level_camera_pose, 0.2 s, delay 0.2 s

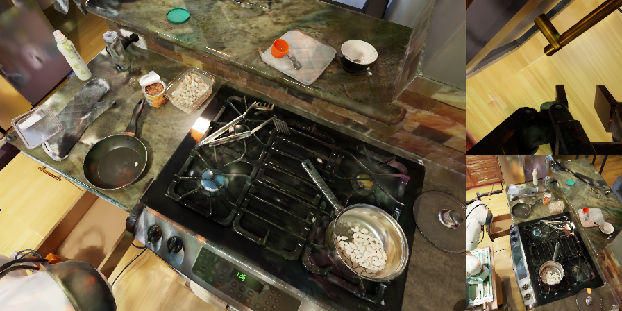R -601 884 -25, -29 90 34, 33 42 -84, 29. Camera 987, 2 88 47, 100 -3 0
R350721244471590534533542416029

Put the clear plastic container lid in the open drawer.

R350698263450569552526570433029
